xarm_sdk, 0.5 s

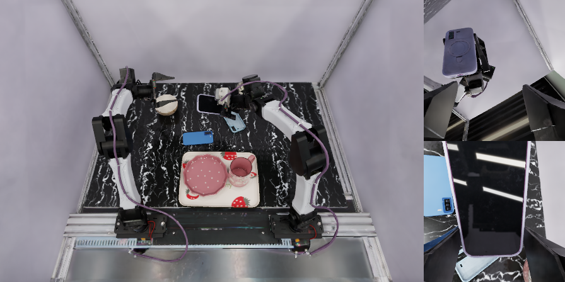R 459 -17 187, 31 82 -48, 89 -7 45, 76. L 510 192 234, 29 -92 -25, 80 9 60, 87. Camera -171 15 976, 50 1 -87, 0 -100 -1
right.set_servo_cartesian([458.8, -17.3, 187.3, 136.5, -48.7, 121.0])
right.set_gripper_position(733)
left.set_servo_cartesian([509.8, 191.7, 234.5, 113.1, 49.7, 35.4])
left.set_gripper_position(844)

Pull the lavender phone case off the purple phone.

right.set_servo_cartesian([476.9, 16.6, 227.1, 122.5, -51.8, 133.7])
right.set_gripper_position(334)
left.set_servo_cartesian([487.1, 110.5, 239.0, 115.8, 54.1, 29.0])
left.set_gripper_position(850)
